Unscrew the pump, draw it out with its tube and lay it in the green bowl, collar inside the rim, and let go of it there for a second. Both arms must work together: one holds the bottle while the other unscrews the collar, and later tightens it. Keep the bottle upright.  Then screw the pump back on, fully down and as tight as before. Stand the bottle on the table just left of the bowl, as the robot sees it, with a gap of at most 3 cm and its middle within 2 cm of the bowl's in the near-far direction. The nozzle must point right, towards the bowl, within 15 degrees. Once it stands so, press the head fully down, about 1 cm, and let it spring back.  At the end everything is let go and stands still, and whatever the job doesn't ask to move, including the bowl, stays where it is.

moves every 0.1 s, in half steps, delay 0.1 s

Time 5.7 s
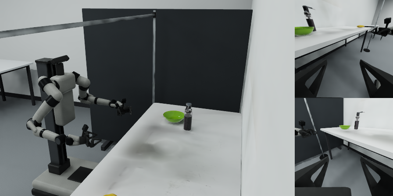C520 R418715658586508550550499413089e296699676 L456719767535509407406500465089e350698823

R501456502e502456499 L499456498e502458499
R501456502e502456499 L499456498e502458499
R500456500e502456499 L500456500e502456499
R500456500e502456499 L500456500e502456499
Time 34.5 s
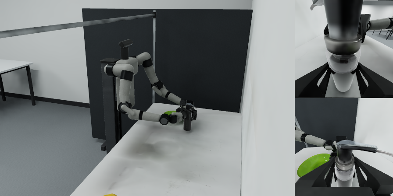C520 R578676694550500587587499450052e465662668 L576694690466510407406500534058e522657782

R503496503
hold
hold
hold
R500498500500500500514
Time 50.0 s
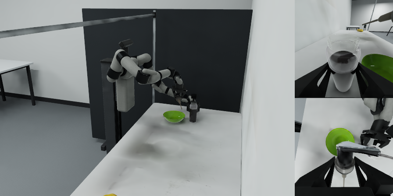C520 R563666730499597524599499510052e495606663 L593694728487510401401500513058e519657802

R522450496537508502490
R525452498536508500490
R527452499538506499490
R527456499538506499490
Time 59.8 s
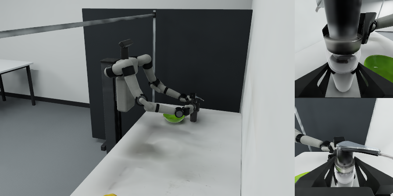C520 R595676734535499594594499465052e491654682 L595694728499511401400500501058e515658806

R494508494498534501490 L496498495498476501490
R494508496499534503490 L499498496499476503490
R494506496499534503490 L499498496499476503490
R494506496498534501490 L499498496500476500490
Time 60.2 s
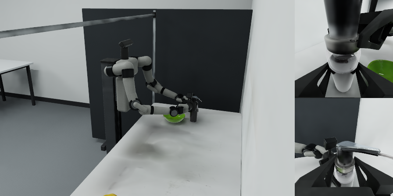C520 R595676733557498582582499443052e480660679 L595694728516511402401500484058e509661811

R494506496500534500490 L501496497500476500490
R495506498500534500490 L501496497500476500490
R495506498498534501490 L502496499498474501490
R495504498499530503490 L502496499498476501490
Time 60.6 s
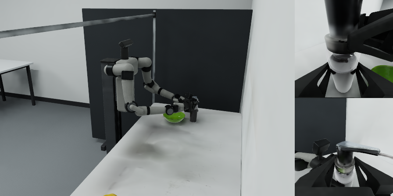C520 R596676732578498562562499422052e473665681 L595694728535510407407499465058e503664813

R495504498501526502490 L501496497500480500490
R496502499500514500490 L501496497500490500490
R497502503
R497502503 L501496497
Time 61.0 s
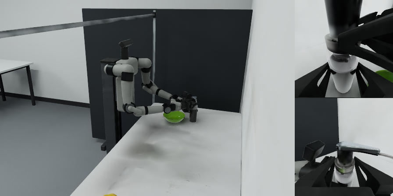C520 R595676732585498553553499415052e470668683 L595694728542510410409500458058e500665814

R497502503 L501496497
R497502503 L499496496
R497502503 L499496498
R497502503
R497500503
R497500503501504502490
R499500503501508502490 L500498500500496500490
R498500505500506500490
R499504503
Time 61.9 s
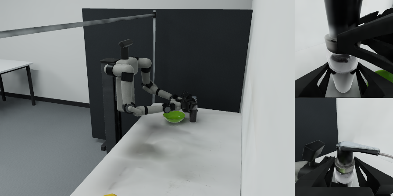C520 R595676732586498550550499414053e470668683 L595694728542511410409500457058e500665814

R498504501 L503500503
R498504501
R498504501
R498504501
R498504501
R498504501
R498504501501502502526
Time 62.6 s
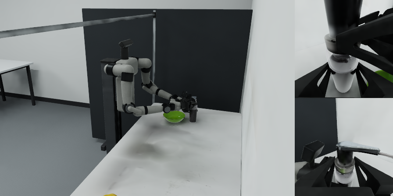C520 R595676732587498550550499413053e469668684 L595694728543511410410500457058e500665814

R498504501501502502526
R498504501501500502523
R501494504499498498506 L497498497
R500494506 L497498497
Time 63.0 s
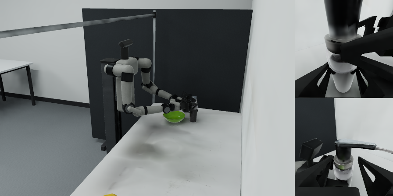C520 R595677731588499548548500412075e469668684 L596694728544511411411500455058e500665814

R499496504 L497496497
R499496504 L499496498
R474492488
R448488474
R456492471
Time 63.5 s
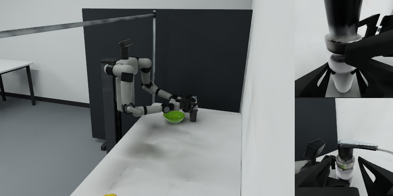C520 R592676732587498550550499413076e467668682 L596694728544511411411500455058e500665814

R459500462493492505500
R450484456489482506500
R451480452489482504500
R469460462487482505460
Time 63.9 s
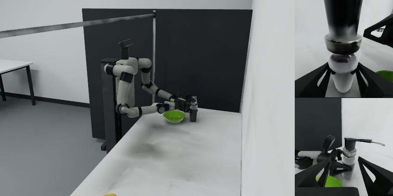C520 R581677728581503558558499418076e459666673 L595694728544511411410500456058e500665814

R483430476485476505460
R497426480487482500460
R506424481487482498460 L495490504500502500490
R501426491489476504474 L493482509
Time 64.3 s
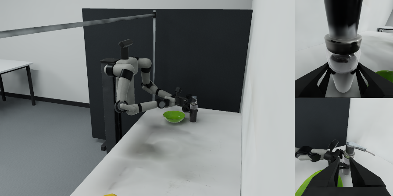C520 R577666725570513570571495430009e460656662 L595694728544511411410499456058e499665815

R502436489488482502492 L493480509
R506422500487482498500 L494480519499506498490
R497424520486476503500 L496474529499508498490
R497438516490482501500 L499476526501506497490
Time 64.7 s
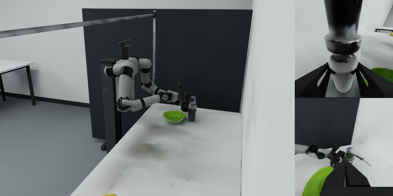C520 R576658726559522578580494441000e464650657 L593694730541512410409497458058e498664817

R495458534491482499500 L502478535499508496490
R489482557489476504500 L502480548499512496490
R491486552491480503500 L508482546498508494490
R498474547491482499500 L498484554501508496490
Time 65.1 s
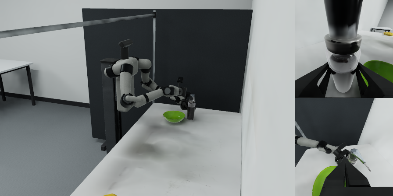C520 R573655734545530584589495455000e470644656 L592693738535512407407497464058e498662821

R497474552489480500500 L483482559499512496490
R493480558492480501500 L479482561498512494490
R494478555492480501500 L472482557498512494490
R496482554490480502500 L460484553499512496490
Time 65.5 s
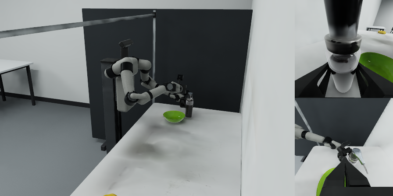C520 R570655745530539587595496470000e479640659 L588693751527511404404497472058e494658828

R497480556491478499500 L451486554501512497490
R494478566491476499500 L443484542499514496490
R492480571488474502500 L437484531499516496490
R493476558492480501500 L449486518499512496490
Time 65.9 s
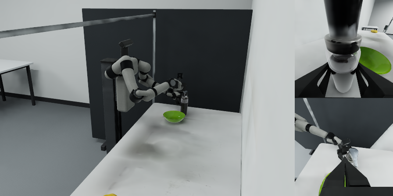C520 R568656756515546588599498484000e486637663 L578693760520511403402497479058e489654834

R499474549491478499500 L456492507499510496490
R497484546486472503500 L456494501499510496490
R500482534492480501500 L463500492499510496490
R505470520501492496500 L475508490499506496490
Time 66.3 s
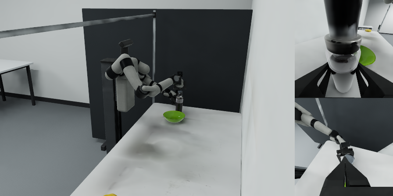C520 R566656765498553585600502501000e495632668 L569694762514511402401498485058e485652838

R506480504 L489504493499502498533
R505482502 L494500496500502500533
R507482502 L497500497500502500529
R507482502 L497500499500502500509
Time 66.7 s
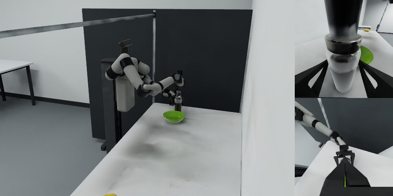C520 R565655766496554584600502504000e497630670 L567694762512510401401499487085e484652838

R503486503
R503488503
R503492503
R501502502 L498494520
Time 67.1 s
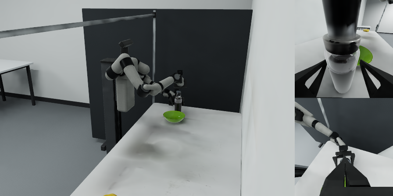C520 R566654766496553584600501504000e497630670 L566694761512510401401499488089e484652838

R500512500 L495490540
R500518500 L494486555
R501520497 L490492550
R499520498 L489494542e478492510
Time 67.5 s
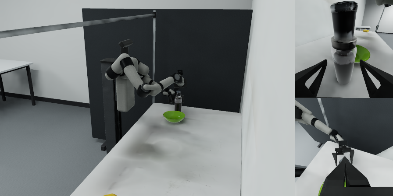C520 R566655766497553585600500504000e497631670 L566691770512510401401500488089e482650840

R498516501 L491494533e480496505
R500512500 L494496524
R500512500 L494500519
R500512500 L496496518
